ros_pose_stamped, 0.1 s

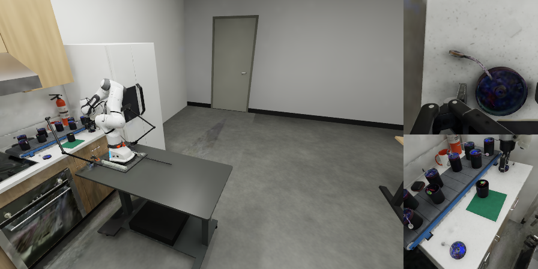R 514 -196 192, -1 0 -100, -20 98 0, 81. Camera -1264 1089 1081, 33 -83 -45, -93 -37 0
pose: {position: {x: 0.5138, y: -0.1961, z: 0.1916}, orientation: {x: 0.098, y: -0.995, z: -0.001, w: 0.007}}
gripper: {position: 0.0807}

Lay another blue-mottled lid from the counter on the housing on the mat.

pose: {position: {x: 0.5168, y: -0.1949, z: 0.1919}, orientation: {x: 0.089, y: -0.996, z: -0.002, w: -0.004}}
gripper: {position: 0.0400}
